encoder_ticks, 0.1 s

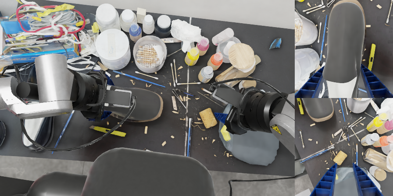R joints -17 -75 21 -130 102 -67 68, 291 -203 132, 15 38 -91, 93 -36 0, 35. L joints -46 64 -57 -130 -118 -69 -74, 286 107 96, 11 -31 -95, -99 -3 -10, 70. Camera 126 -21 1099, 17 2 -98, 12 -99 0
1859,1190,2285,568,3214,1280,2821,35,1522,2780,1400,573,702,1266,1207,70

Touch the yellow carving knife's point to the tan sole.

1859,1191,2285,568,3215,1279,2821,34,1523,2821,1443,641,864,1300,1270,29
